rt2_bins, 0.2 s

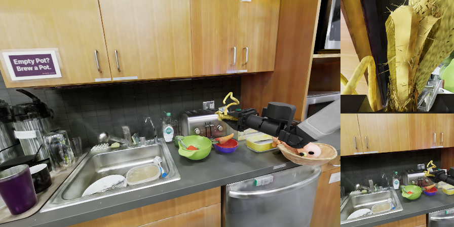R 469 178 255, 95 27 14, 15 0 -99, 30. Camera -22 537 409, 96 -19 -21, -21 -97 -8

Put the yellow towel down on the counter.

0 122 133 108 126 137 131 255
